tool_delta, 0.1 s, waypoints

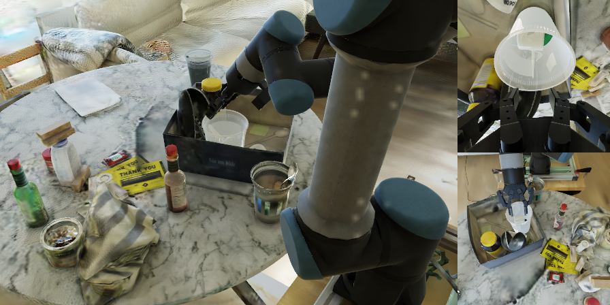R -29 539 853, -48 82 30, -53 0 -85, 45. Camera 715, 0 62 78, 100 0 0

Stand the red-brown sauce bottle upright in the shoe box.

R498499498500500500501
